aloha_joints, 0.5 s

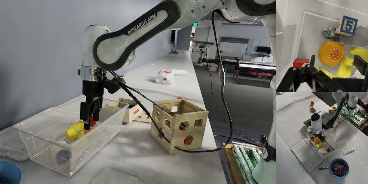R joints 5 27 2 -100 3 129 -2, 662 90 47, 1 7 -100, -13 99 7, 79. Camera 365 607 357, 23 -93 -29, -96 -26 8
[0.079, 0.480, 0.041, -1.745, 0.054, 2.256, -0.034, 0.90]

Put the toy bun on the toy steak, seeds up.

[0.096, 0.470, 0.027, -1.769, 0.025, 2.284, 0.001, 0.91]
